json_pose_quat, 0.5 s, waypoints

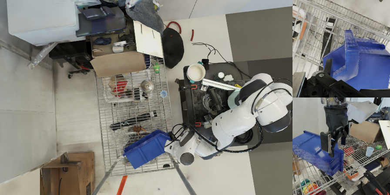R 459 235 149, 5 -16 -99, -47 87 -17, 88. Camera 633 78 1524, 0 -9 -100, -100 4 0
{"arm": {"position": [0.459, 0.235, 0.149], "rotation": [0.005, -0.242, 0.967, -0.085], "gripper": 0.088}}

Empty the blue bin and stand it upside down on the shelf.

{"arm": {"position": [0.452, 0.250, 0.117], "rotation": [0.002, -0.232, 0.969, -0.082]}}
